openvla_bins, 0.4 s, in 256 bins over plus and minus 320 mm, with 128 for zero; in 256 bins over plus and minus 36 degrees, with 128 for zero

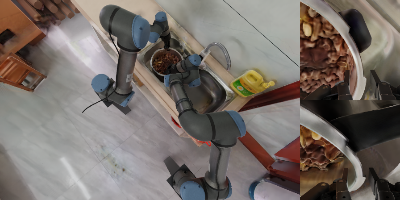R 112 -191 1186, -54 18 82, -17 93 -31, 33. L 152 -426 1261, 26 35 90, 17 -93 32, 33. Camera 1819, 0 -22 -97

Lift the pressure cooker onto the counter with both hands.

127 128 130 128 128 128 97 129 129 130 128 128 128 98
